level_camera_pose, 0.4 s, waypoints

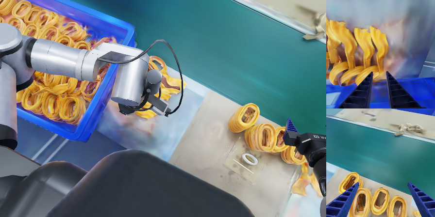R 403 657 124, 13 60 79, 99 -1 -15, 103. L -100 790 222, -6 100 3, -46 0 -89, 29. Camera 870, 0 97 25, 100 0 0
R601664281513560579599499485103 L475697306494600503454500411029

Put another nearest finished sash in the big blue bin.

L474703305494600503455500411030
